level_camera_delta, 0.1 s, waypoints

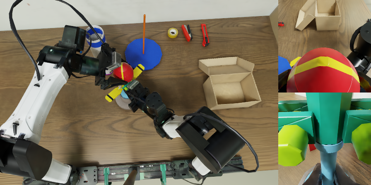R -57 721 277, -71 26 66, 68 -1 73, 11. L -55 562 276, 88 47 3, 3 1 -100, 68. Camera 835, 0 94 34, 100 0 0

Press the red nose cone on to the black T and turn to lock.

R500500499499500501515 L499502502501500501525
